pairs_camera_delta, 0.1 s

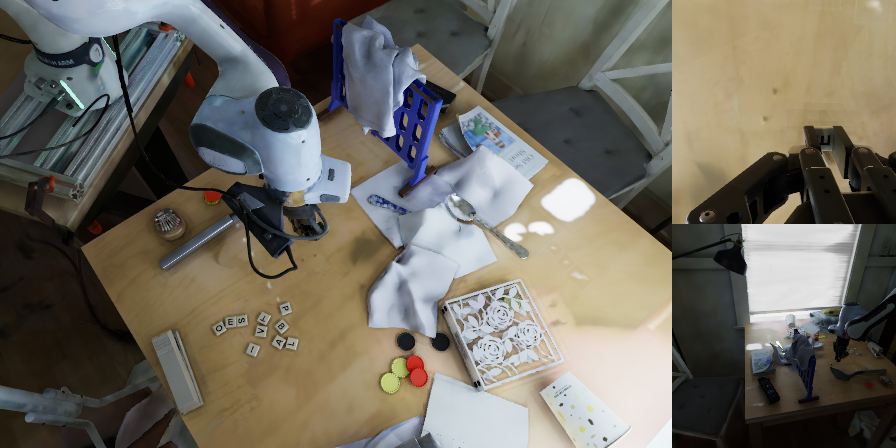R -65 11 867, 0 44 90, -66 -67 33, 18. Camera 820, 0 -45 -89

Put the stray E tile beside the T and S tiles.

position x=-1 y=-1 z=-5 rotation rx=-0.2 ry=-0.1 rz=-0.4 grip=-17
